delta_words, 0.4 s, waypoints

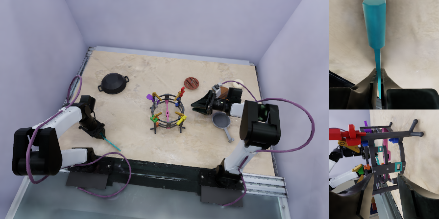R 171 770 434, -88 28 39, 30 95 -2, 39. L -300 845 293, -1 100 -2, 58 2 82, 6. Camera 864, 2 88 47, 100 -2 0

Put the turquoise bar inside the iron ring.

R left 41 up 126 away 19 tipaway 22 cw 3 tipright 27 open 1 L right 56 up 97 away 43 tipaway 17 cw 19 tipright 5 close 6
